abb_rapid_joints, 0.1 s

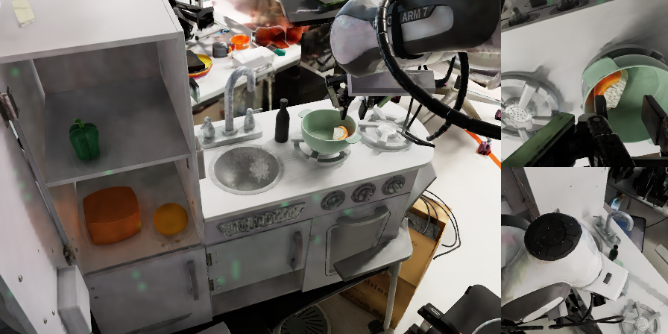R joints 15 22 -32 -104 11 135 12, 669 -178 232, 21 -11 -97, 55 84 3, 34. Camera 213 417 737, 59 -45 -67, -60 -80 0
MoveAbsJ [15.3,22.5,-32.5,-103.7,11.5,135.3,12.1], vmax, fine, tool0;
g_MoveTo 33.9;

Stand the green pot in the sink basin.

MoveAbsJ [9.7,28.3,-30.3,-95.4,16.2,131.0,7.7], vmax, fine, tool0;
g_MoveTo 34.4;
